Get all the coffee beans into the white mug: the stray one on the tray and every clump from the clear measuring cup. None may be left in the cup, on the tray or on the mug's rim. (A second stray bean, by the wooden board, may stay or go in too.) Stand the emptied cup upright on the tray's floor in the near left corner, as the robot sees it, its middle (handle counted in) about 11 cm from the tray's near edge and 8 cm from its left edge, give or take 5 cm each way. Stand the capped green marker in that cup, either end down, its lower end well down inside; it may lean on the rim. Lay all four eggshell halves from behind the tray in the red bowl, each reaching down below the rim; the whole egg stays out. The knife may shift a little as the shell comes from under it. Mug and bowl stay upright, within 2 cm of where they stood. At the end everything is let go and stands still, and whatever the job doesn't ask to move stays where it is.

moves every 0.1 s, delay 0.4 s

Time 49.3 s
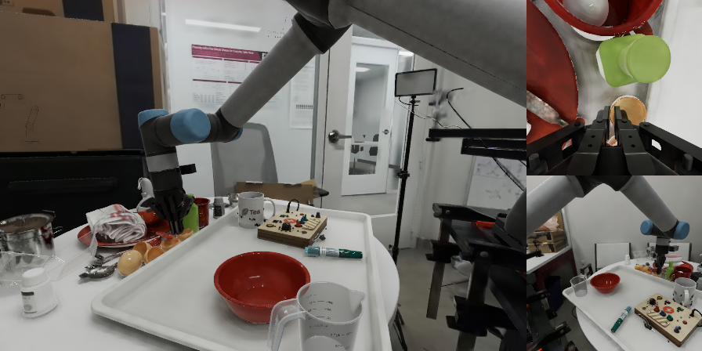C511 R442569413516599495596483477005

R497480502
R497485502
R497489501
R497491501
R498492501
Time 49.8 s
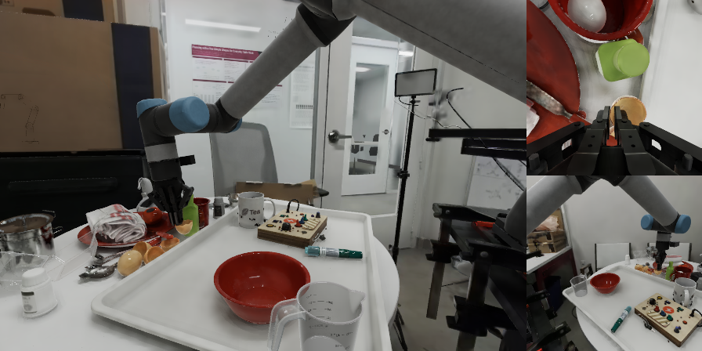C511 R442563413517598495596483477005

R498492501
R498494501
R499497501
hold
hold
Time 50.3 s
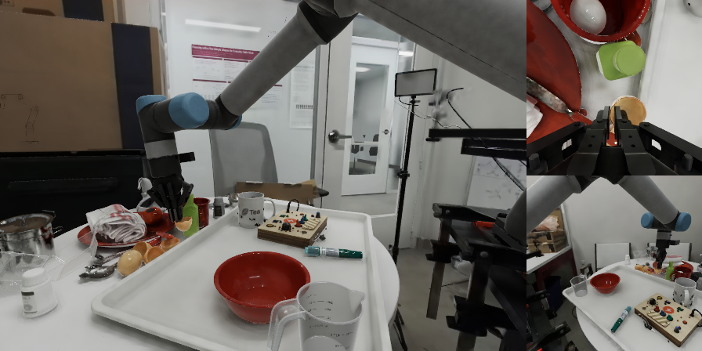C511 R442561413516599496596483477005

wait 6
R502500496
R506498485500498500495
R513495468500496500495
R522490448500493500495
R534485429500491500495
R547482412500488500495
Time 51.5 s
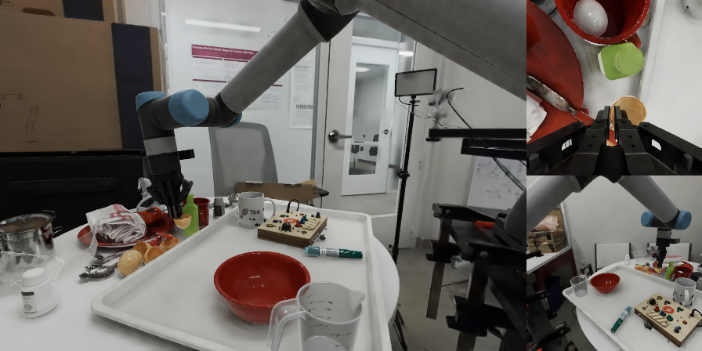C511 R442560413516599496596484477005

R560480400500487500495
R573481391500485500495
R561485415500488500495
R569487414500488500495
R577488414500488500495
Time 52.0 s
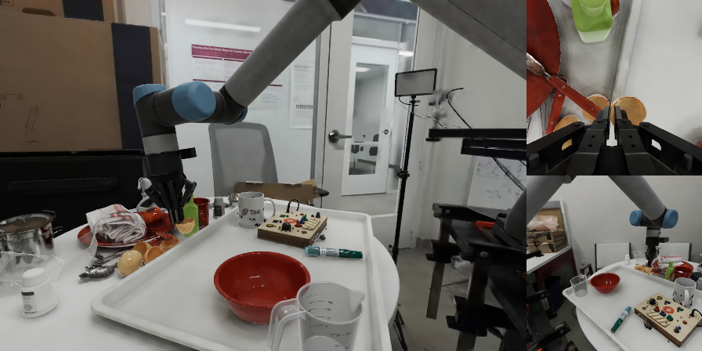C511 R452556391516599498598484487005

R587489411500487500495
R592491413500487500495
R590493422500488500495
R579495435500489500495
R561497452500492500495
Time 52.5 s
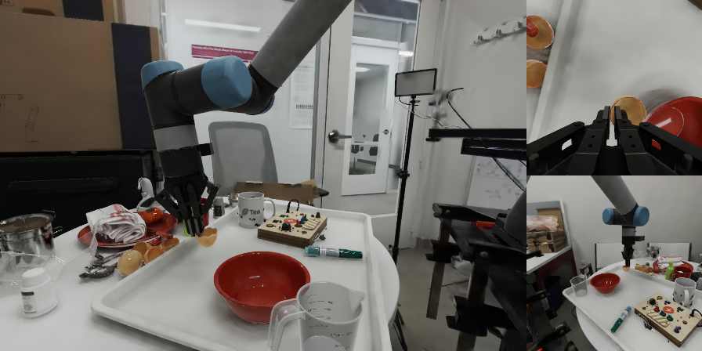C511 R474552364516599500599484500005

R541498469500495500495
R525499482500497500495
R514500491
R508500495
R504500498
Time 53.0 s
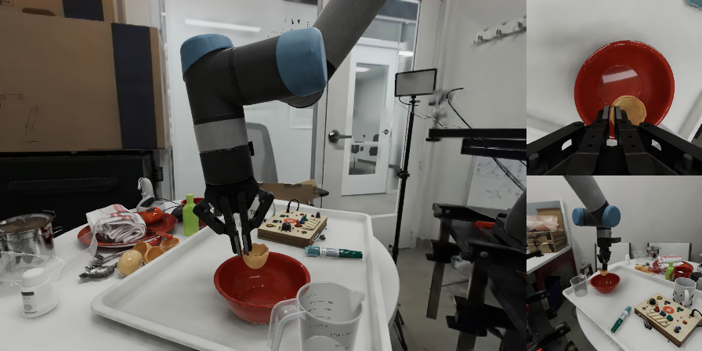C511 R494550346516599501598484510005

R503500499
R502500499
hold
hold
hold
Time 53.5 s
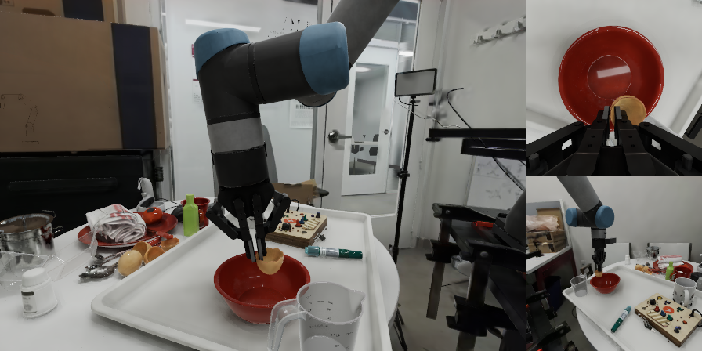C511 R497550344516599502598484511005

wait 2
R500505500
R501510499
R501515499
R502520498
R502522499
R502523499
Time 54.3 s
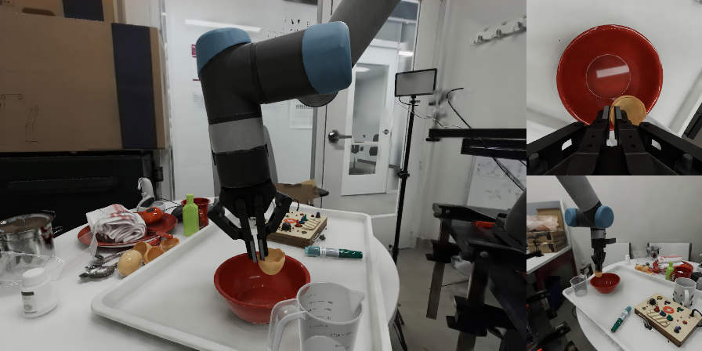C511 R497551344516599502598484511005

R502524499
R502524499
R501525499
R501525499
R501525499
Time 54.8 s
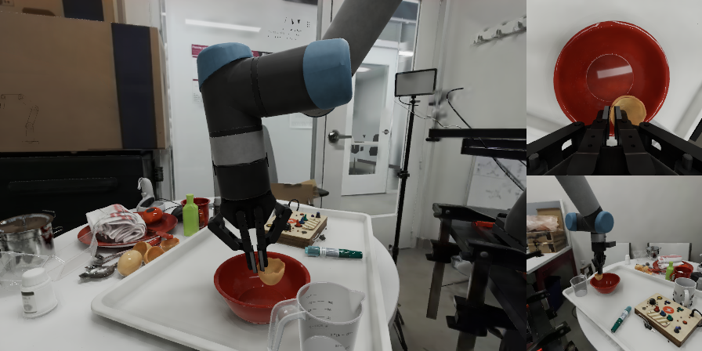C511 R497556344516599502598484511005

R502525499
R502523499
R502521499
R502516499500500500514
R502512499500500500512
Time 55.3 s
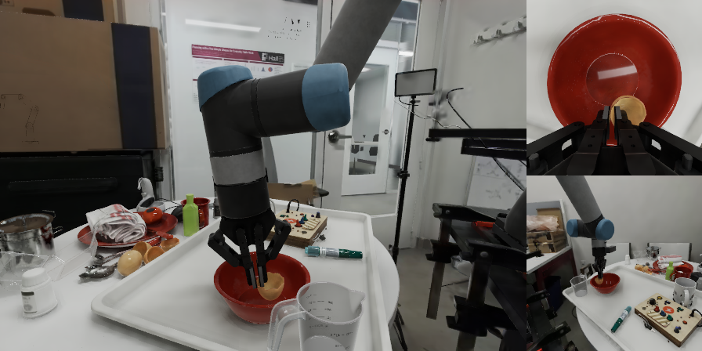C511 R497563343516599502598484511005

R502508499500500500512
R502505499500500499512
R501499500499500499507
R500493500
R500487500
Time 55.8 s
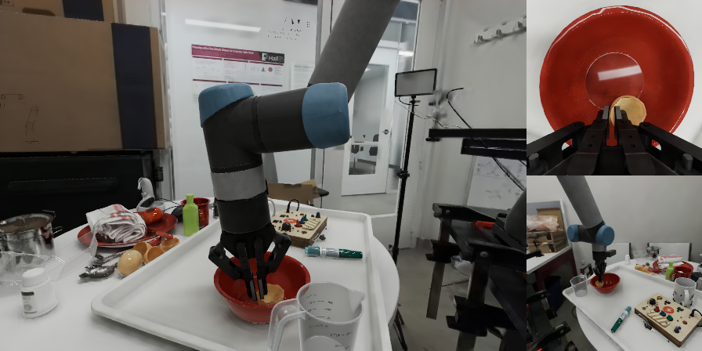C511 R497567343515599502598485511010

R498482500
R497479501
R497477501
R497477501
R497476501
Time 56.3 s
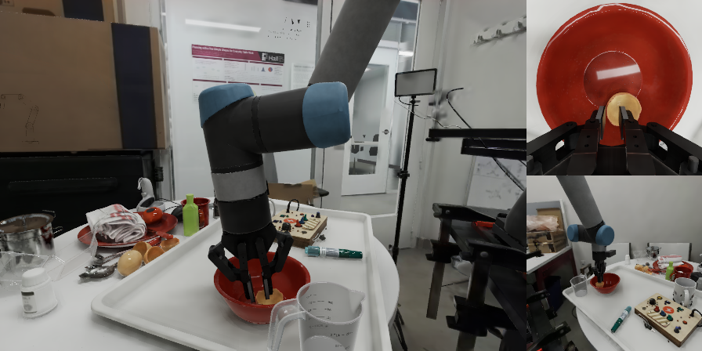C511 R498565343516599501598484511017

R497476501
R497476501
R497481501
R497486501
R497491501
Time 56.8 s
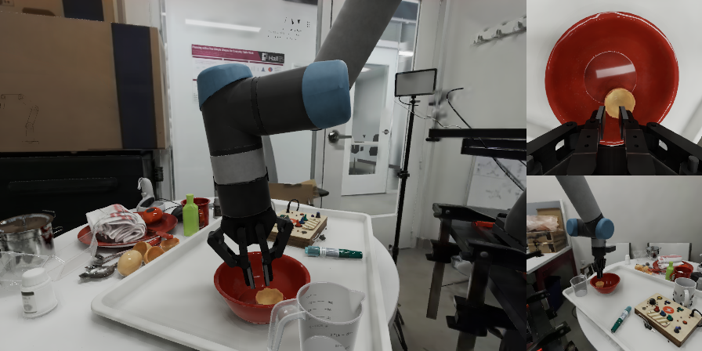C511 R498559343517599501598483511017

R498495501
R498497501
R498499501
hold
hold
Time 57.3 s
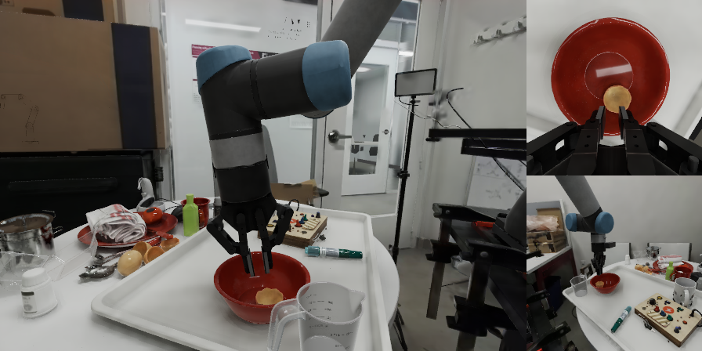C511 R497555343516599501598484511017

hold
hold
hold
hold
hold
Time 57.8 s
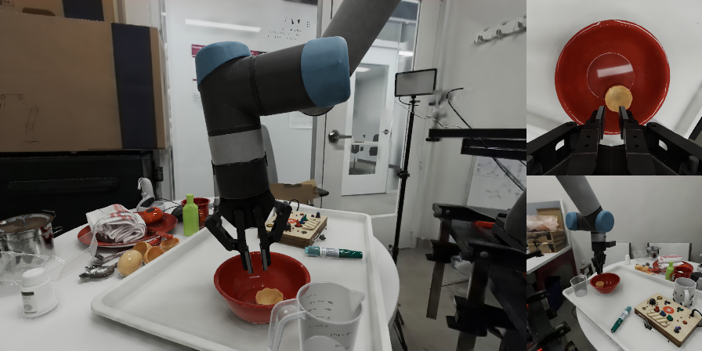C511 R497555343516599501598484511017

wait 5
R499500501501499500500
R492500505501496499500
R481501512502492497500
R468501520503486496500
R454502528504481494500
R442503535504475491500
R431504541505470489500
R422505545505466487500
R416505548505462485500
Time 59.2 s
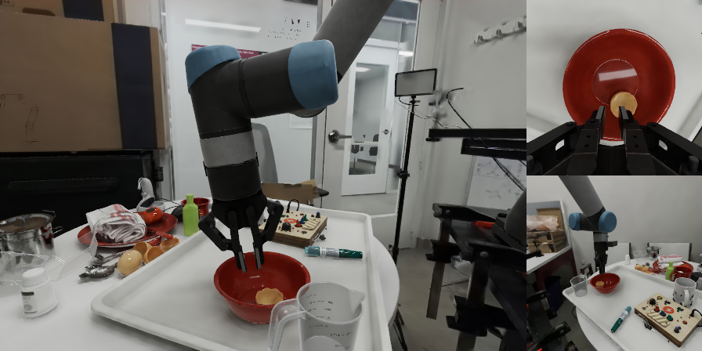C511 R492555347518598504597481518017

R412506550504459483500
R411506550504457481500
R412506549503456479500
R415507546502456477500
R419507543502457476500
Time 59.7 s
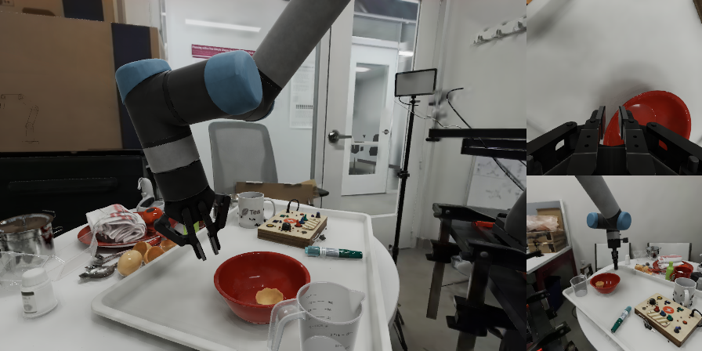C511 R470557360527595517582468547017

R424506539501458475500
R431506535501460475500
R439505531500463475500
R447505526500466477500
R455504521500470478500
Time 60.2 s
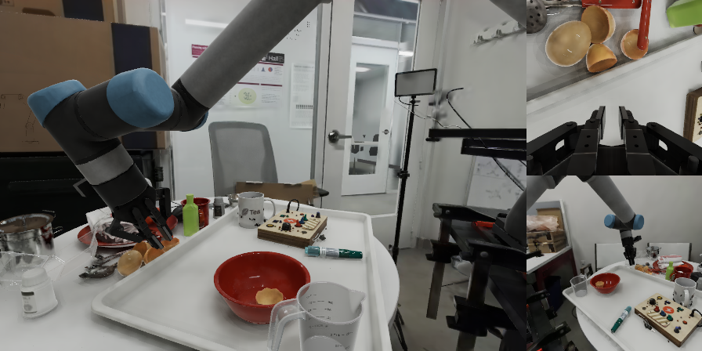C511 R444559375536587534544452576017

R463503517500474481500
R471502512500480484500
R480501508500485489500
R487501504500491493500
R493500502500495496500
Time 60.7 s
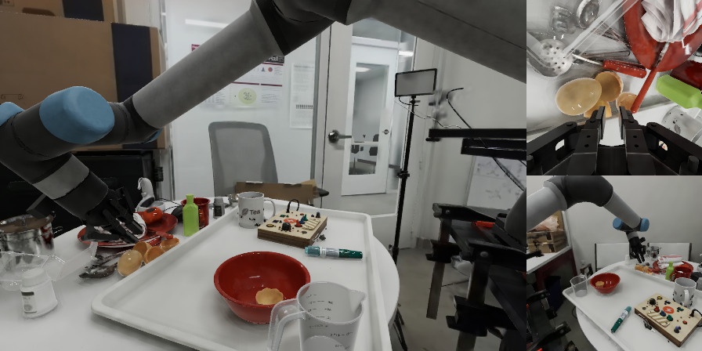C511 R426561385542577549499447585017

R496500500500497498500
R498500499
hold
hold
hold
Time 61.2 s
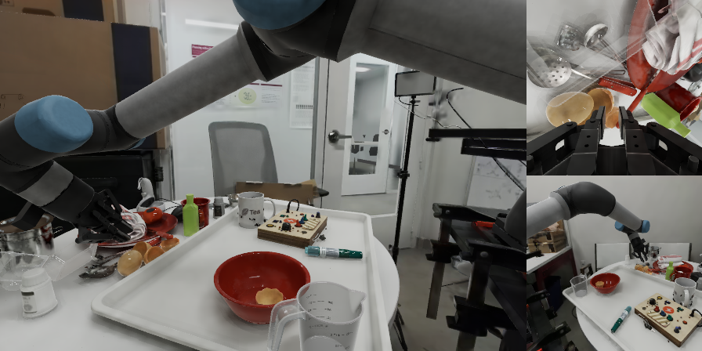C511 R423561387543574553487447584017

hold
hold
hold
hold
R503503503500499500500
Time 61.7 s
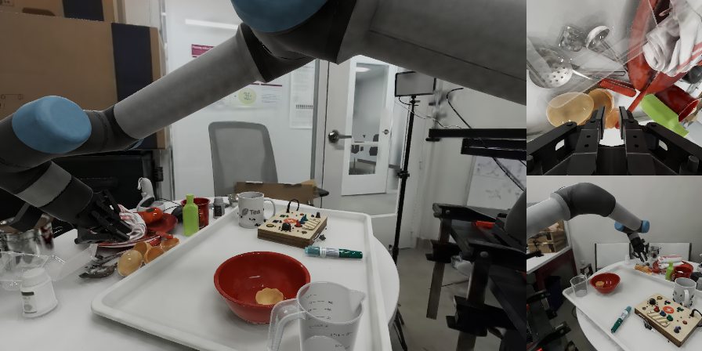C511 R422561386542573553486447584017

R505507505500498500500
R507510507500497500500
R508511509500496500500
R508511510500497500500
R509510511
R508509512
R507508512
R506506511
R506505510
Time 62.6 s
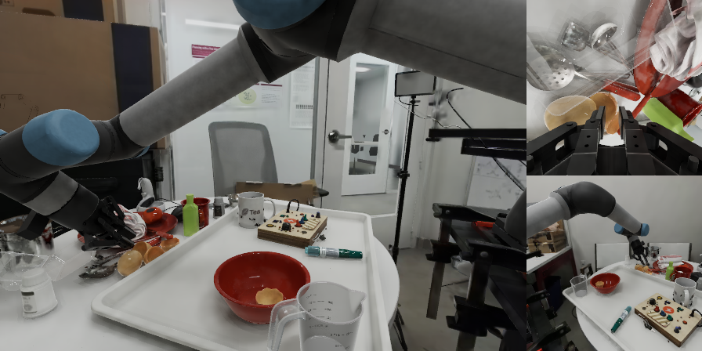C511 R425566388541573555482448583017

R504503508500500501483
R503501506500500501483
R501499505500500501483
R501498504
R501497503499500500491
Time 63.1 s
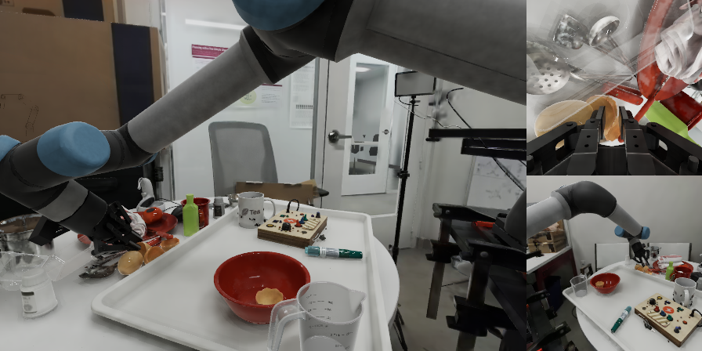C511 R427569390541573555482448583017

R501497503499500500494
R503493506499500500494
R505489509499500500494
R505484510
R504480509
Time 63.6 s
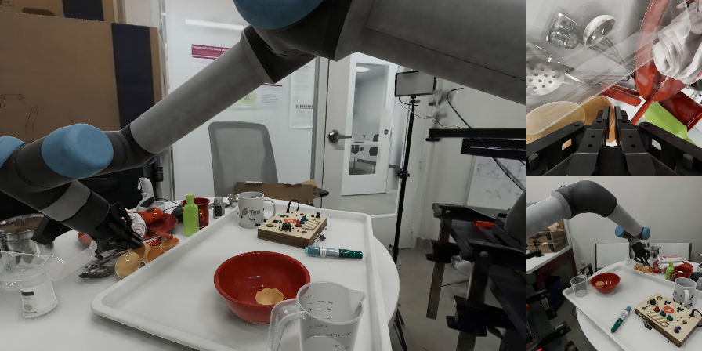C511 R426569391540573555482447583006

R503477507
R502475505
R501474504
R501473503
R501473503
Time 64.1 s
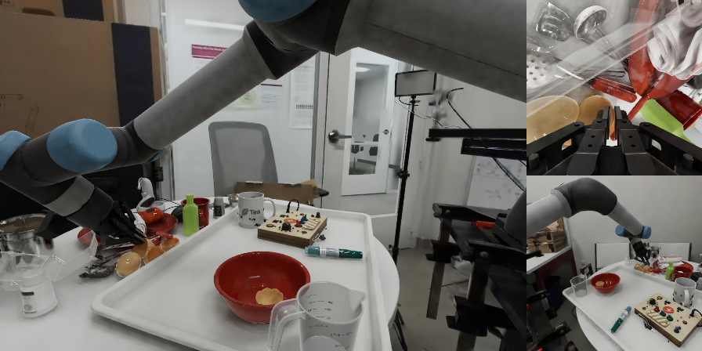C511 R428566393540573555481448583006

R501473503
R501473502
R501473502
R501472502
R500472502
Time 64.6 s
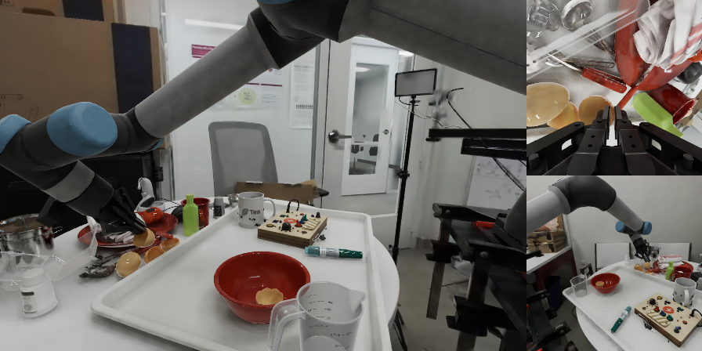C511 R428559393540574555482448583006

R500478502
R500483502
R500488502
R500491502
R500493502
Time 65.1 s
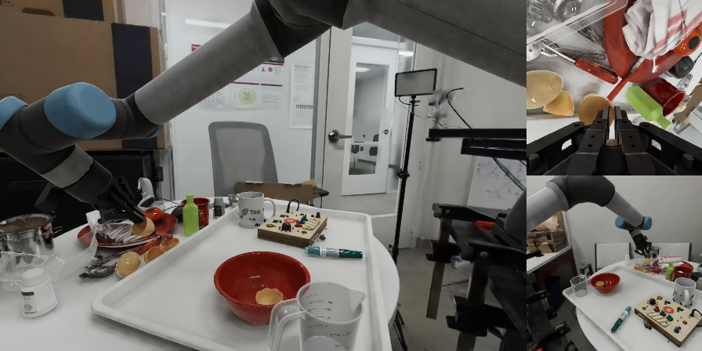C511 R428552393540573555481448583006

R500496502
hold
hold
R501503500
R501503499
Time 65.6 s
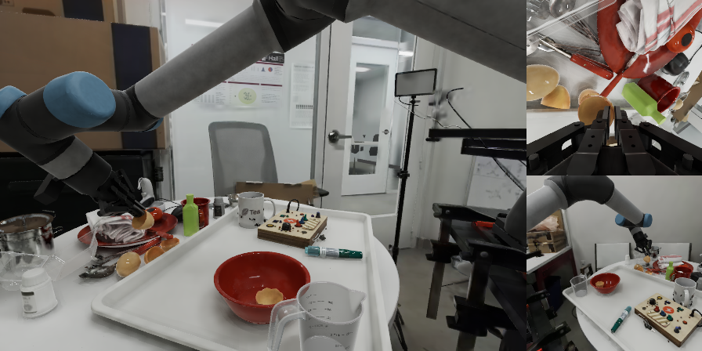C511 R428549394540574555482448583006

R500503499
R500502499
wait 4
R500502499
R502503496500498500495
R506504492500496500495
R510506486499493500495
R516505481499490501495
R522504476498486501495
R529503471498484501495
R538502467498481501495
